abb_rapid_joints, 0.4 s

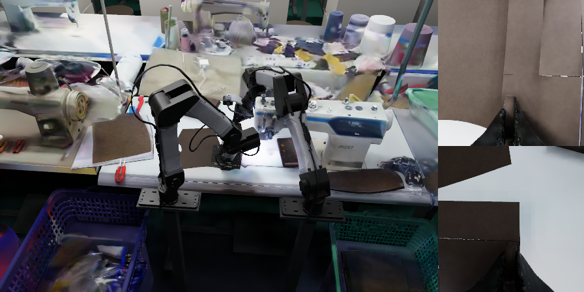R joints 23 142 120 -61 -28 -68, 430 37 35, -9 48 -87, 100 7 -7, 9. L joints -61 90 39 -34 -31 -62, 195 72 23, 49 18 -85, 8 -98 -17, 8. Camera -776 5 986, 74 6 -67, 9 -100 0
T_ROB_R: MoveAbsJ [23.4,142.3,120.2,-61.0,-28.2,-68.0], vmax, fine, tool0;
T_ROB_R: g_MoveTo 8.6;
T_ROB_L: MoveAbsJ [-60.6,90.5,39.3,-33.7,-31.4,-61.7], vmax, fine, tool0;
T_ROB_L: g_MoveTo 8.2;

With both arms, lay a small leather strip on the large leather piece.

T_ROB_R: MoveAbsJ [23.6,141.9,119.7,-60.9,-27.8,-67.8], vmax, fine, tool0;
T_ROB_R: g_MoveTo 24.1;
T_ROB_L: MoveAbsJ [-60.6,90.5,39.5,-34.0,-31.4,-61.7], vmax, fine, tool0;
T_ROB_L: g_MoveTo 24.0;
